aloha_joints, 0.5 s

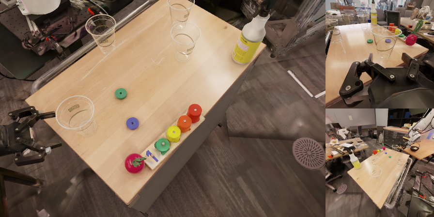R joints -32 58 -25 -81 79 74 35, 552 -285 57, 40 87 -27, 91 -42 -1, 86. Camera 897 -267 601, -30 34 -89, 74 67 1
[-0.565, 1.018, -0.428, -1.418, 1.373, 1.291, 0.614, 1.00]

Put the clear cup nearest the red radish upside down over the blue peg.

[-0.539, 0.998, -0.415, -1.456, 1.378, 1.322, 0.606, 1.00]
